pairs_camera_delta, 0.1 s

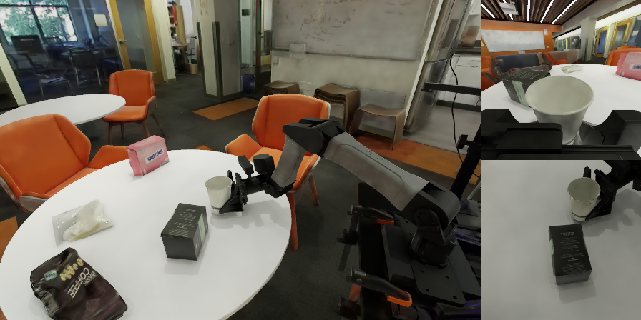R -69 156 855, -95 25 -20, -29 -40 87, 68. Camera 573, -3 -87 -49

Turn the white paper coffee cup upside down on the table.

position x=+9 y=-26 z=-7 rotation rx=+2.7 ry=-2.5 rz=+1.1 grip=-2
